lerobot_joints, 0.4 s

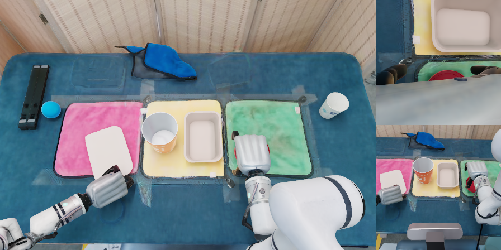R joints 96 -95 -19 -112 11 96 -11, 434 -142 131, 19 30 -94, 98 -2 19, 86, tips -6 79 140, -13 153 146, -20 83 87, -35 85 76, -54 85 73. L joints -47 -87 23 -58 98 69 37, 390 236 14, 33 12 -94, 34 -94 0, 58, tips 4 88 134, 19 137 148, 23 82 86, 33 89 71, 50 88 64. Camera 212 -13 850, 41 1 -91, -2 -100 -2
{"right_j1.pos": 95.9, "right_j2.pos": -94.6, "right_j3.pos": -19.4, "right_j4.pos": -112.2, "right_j5.pos": 10.5, "right_j6.pos": 96.4, "right_j7.pos": -10.5, "right_grip.pos": 90, "right_thumb_x.pos": -6.3, "right_thumb_y.pos": 79.5, "right_thumb_z.pos": 139.5, "right_index_x.pos": -13.4, "right_index_y.pos": 153.3, "right_index_z.pos": 145.9, "right_middle_x.pos": -20.1, "right_middle_y.pos": 83.0, "right_middle_z.pos": 87.5, "right_ring_x.pos": -35.5, "right_ring_y.pos": 85.3, "right_ring_z.pos": 75.5, "right_little_x.pos": -54.3, "right_little_y.pos": 85.2, "right_little_z.pos": 72.9, "left_j1.pos": -47.1, "left_j2.pos": -87.4, "left_j3.pos": 22.7, "left_j4.pos": -58.2, "left_j5.pos": 98.4, "left_j6.pos": 69.0, "left_j7.pos": 36.8, "left_grip.pos": 62, "left_thumb_x.pos": 4.3, "left_thumb_y.pos": 88.0, "left_thumb_z.pos": 133.7, "left_index_x.pos": 19.0, "left_index_y.pos": 137.4, "left_index_z.pos": 148.5, "left_middle_x.pos": 22.5, "left_middle_y.pos": 82.2, "left_middle_z.pos": 85.8, "left_ring_x.pos": 33.4, "left_ring_y.pos": 88.6, "left_ring_z.pos": 70.6, "left_little_x.pos": 50.1, "left_little_y.pos": 87.8, "left_little_z.pos": 64.2}

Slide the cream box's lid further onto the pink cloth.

{"right_j1.pos": 80.4, "right_j2.pos": -91.5, "right_j3.pos": -36.8, "right_j4.pos": -115.6, "right_j5.pos": -8.5, "right_j6.pos": 109.1, "right_j7.pos": -0.6, "right_grip.pos": 98, "right_thumb_x.pos": -6.3, "right_thumb_y.pos": 79.5, "right_thumb_z.pos": 139.5, "right_index_x.pos": -13.4, "right_index_y.pos": 153.3, "right_index_z.pos": 145.9, "right_middle_x.pos": -20.1, "right_middle_y.pos": 83.0, "right_middle_z.pos": 87.5, "right_ring_x.pos": -35.5, "right_ring_y.pos": 85.3, "right_ring_z.pos": 75.5, "right_little_x.pos": -54.3, "right_little_y.pos": 85.2, "right_little_z.pos": 72.9, "left_j1.pos": -49.8, "left_j2.pos": -89.8, "left_j3.pos": 20.7, "left_j4.pos": -50.9, "left_j5.pos": 94.6, "left_j6.pos": 64.7, "left_j7.pos": 29.6, "left_grip.pos": 59, "left_thumb_x.pos": 4.3, "left_thumb_y.pos": 88.0, "left_thumb_z.pos": 133.7, "left_index_x.pos": 19.0, "left_index_y.pos": 137.6, "left_index_z.pos": 148.5, "left_middle_x.pos": 22.5, "left_middle_y.pos": 82.2, "left_middle_z.pos": 85.8, "left_ring_x.pos": 33.4, "left_ring_y.pos": 88.6, "left_ring_z.pos": 70.6, "left_little_x.pos": 50.1, "left_little_y.pos": 87.8, "left_little_z.pos": 64.2}
